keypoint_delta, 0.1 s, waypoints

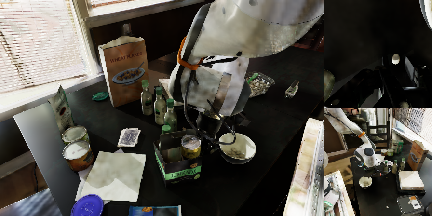R 101 521 452, -22 97 -7, 36 1 -93, 31. Camera 541, -2 59 81, 100 4 0

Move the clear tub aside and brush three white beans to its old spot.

R497509502497500500500499491
